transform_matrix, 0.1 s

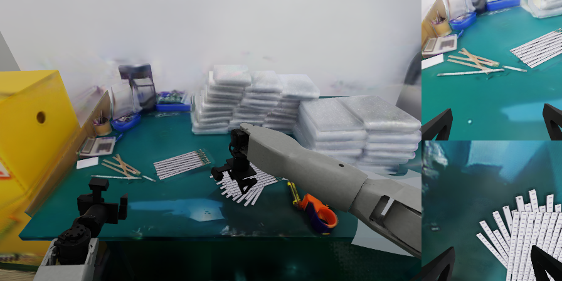R 686 -45 116, -1 0 -100, 93 38 -1, 75. L 599 379 156, 95 6 -32, 1 -99 -15, 89. Base. Camera 153 59 692, 82 0 -58, 0 -100 0
right matrix: -0.380 0.925 -0.005 0.686 0.925 0.380 -0.005 -0.045 -0.002 -0.007 -1.000 0.116; gripper: 0.075
left matrix: 0.325 0.012 0.946 0.599 -0.137 -0.989 0.060 0.379 0.936 -0.149 -0.319 0.156; gripper: 0.089
base: 0.000 0.000 0.000

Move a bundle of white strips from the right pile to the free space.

right matrix: -0.381 0.924 -0.006 0.686 0.924 0.381 -0.004 -0.045 -0.002 -0.007 -1.000 0.116
left matrix: 0.324 0.012 0.946 0.599 -0.137 -0.989 0.060 0.379 0.936 -0.149 -0.318 0.157
base: 0.009 0.000 0.000
